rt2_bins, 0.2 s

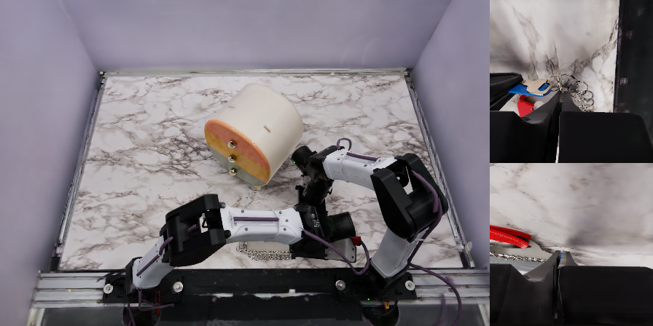R 158 -126 21, -27 20 -94, -16 -97 -16, 3. L 100 -110 28, 9 -21 -97, -98 15 -12, 3. Camera -164 38 965, 49 0 -87, -1 -100 0

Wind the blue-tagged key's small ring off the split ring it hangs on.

0 131 129 125 128 128 128 255 128 128 128 128 128 128 255
